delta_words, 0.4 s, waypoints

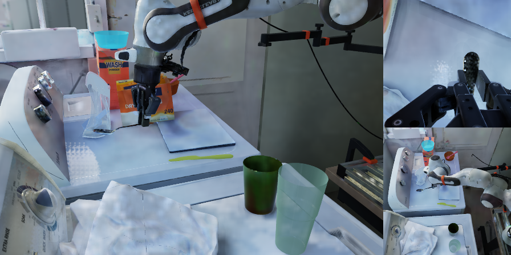R -140 385 949, -11 99 -8, 58 0 -82, 16. Camera 445, 0 39 92, 100 0 0

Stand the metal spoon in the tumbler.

R right 9 up 12 away 2 tipright 1 close 16
